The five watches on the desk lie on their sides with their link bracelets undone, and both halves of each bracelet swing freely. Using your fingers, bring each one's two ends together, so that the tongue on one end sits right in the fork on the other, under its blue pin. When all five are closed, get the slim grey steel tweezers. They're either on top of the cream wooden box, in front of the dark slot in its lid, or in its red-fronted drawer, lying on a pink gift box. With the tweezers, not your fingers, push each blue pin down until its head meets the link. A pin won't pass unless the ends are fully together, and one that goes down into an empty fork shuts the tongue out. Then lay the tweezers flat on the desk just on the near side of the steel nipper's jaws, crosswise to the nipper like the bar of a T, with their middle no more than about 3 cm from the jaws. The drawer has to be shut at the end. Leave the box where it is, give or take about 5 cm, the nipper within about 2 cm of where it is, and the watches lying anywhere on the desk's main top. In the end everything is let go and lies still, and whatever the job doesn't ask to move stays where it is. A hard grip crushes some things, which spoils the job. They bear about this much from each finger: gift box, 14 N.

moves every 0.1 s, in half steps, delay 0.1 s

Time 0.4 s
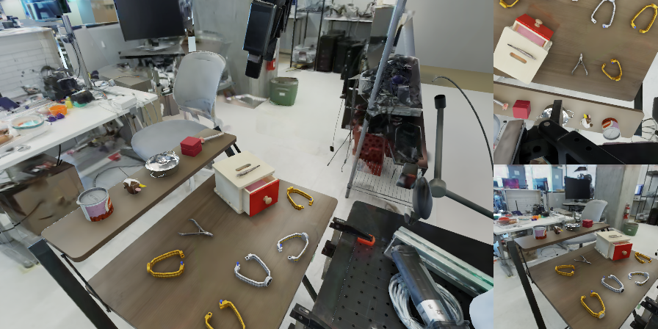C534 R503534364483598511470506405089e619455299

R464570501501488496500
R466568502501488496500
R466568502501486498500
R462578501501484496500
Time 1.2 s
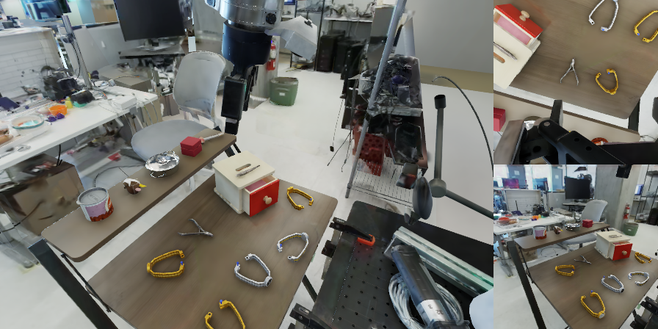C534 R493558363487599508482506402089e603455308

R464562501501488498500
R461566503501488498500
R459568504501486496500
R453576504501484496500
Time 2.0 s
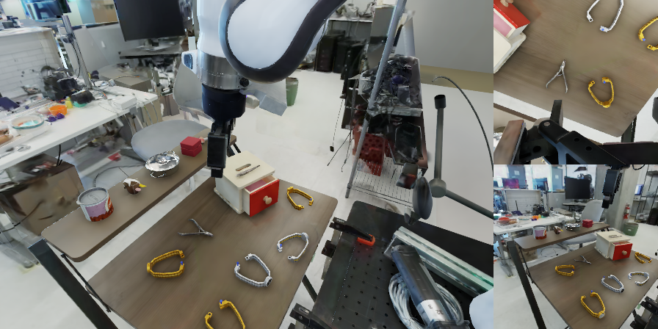C534 R484580361491599506492506400089e586459315

R458562506501488498500
R456568505499488497500
R453570504499486496500
R448578505499484496500
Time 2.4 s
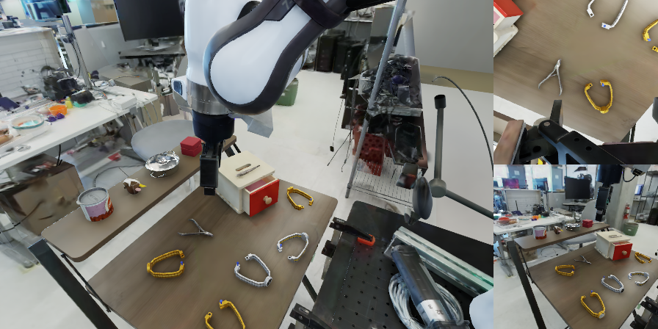C534 R481589361492600505497505400089e579463318

R455562505501488498500
R452568506501488498500
R452574506501486498500
R448582505499484497500
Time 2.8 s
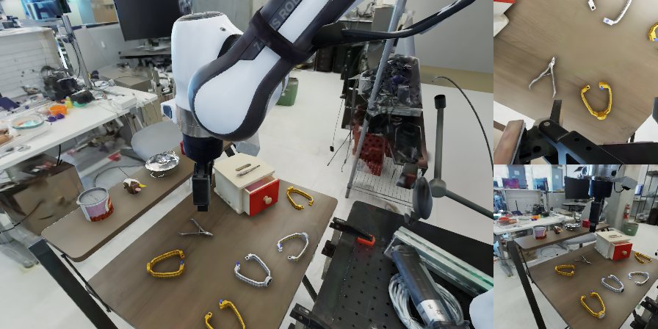C534 R475601361494600504503504400089e569469322

R456566505499488497500
R455570505499488497500
R450572506499486497500
R446580504499484497500
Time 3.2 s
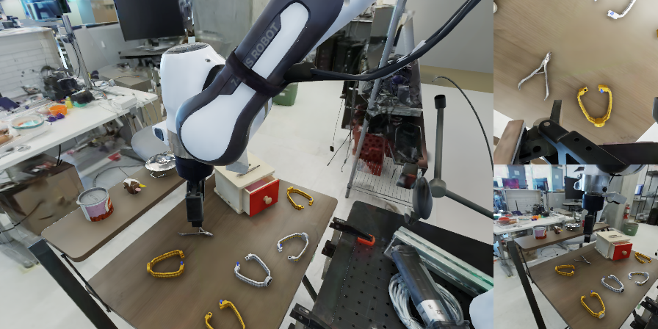C534 R471611360496600502509503400089e561476325

R455566505501486498500
R453572504500486500500
R453576504500486500500
R451580504499486497500
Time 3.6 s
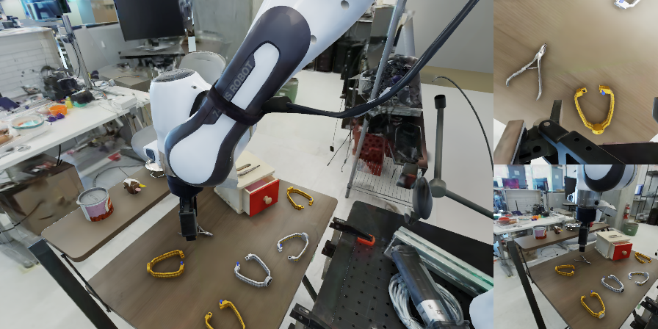C534 R466622360498600502514502401089e554484328

R451582504499486497500
R455576505499486497500
R458568506499488497500
R467548506498490499500
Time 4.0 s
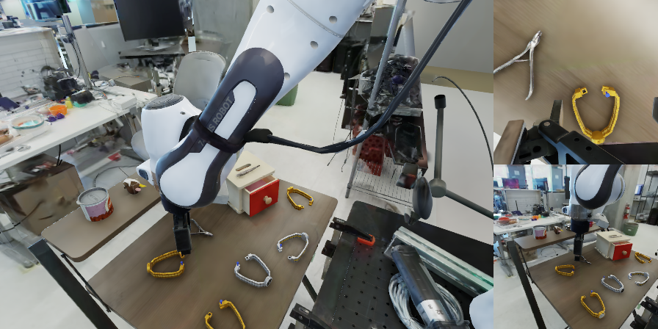C534 R462632360499600501519501402089e549491330

R473538506500492500500
R480530504500492500500
R484526504500494500500
R485524502498494499500
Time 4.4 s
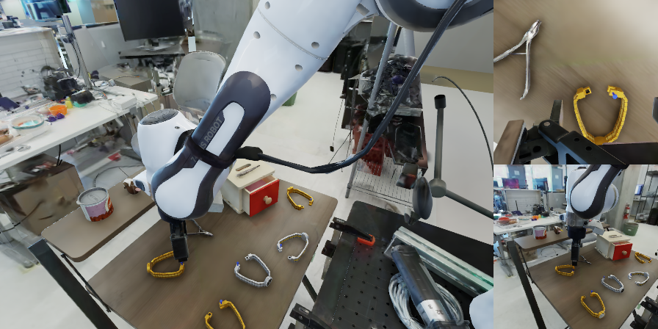C534 R459638360500600500522500402089e545497331

R487524502498494499500
R489522503
R491522503
R492520504
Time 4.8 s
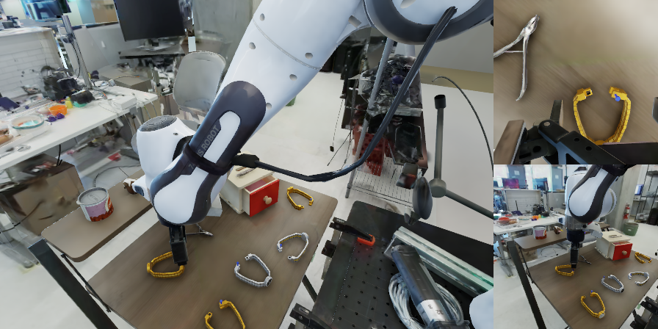C534 R458641360500600500523500403089e544500332

R492514504
R492510504
R492506504
R492502504
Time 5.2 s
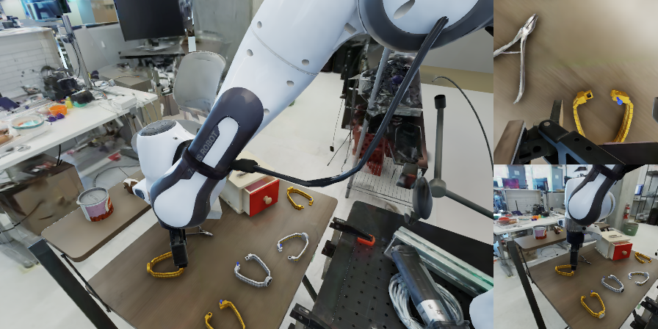C534 R458643360500600500523499403089e543502332

R492502504
R492502504
R495502503
hold
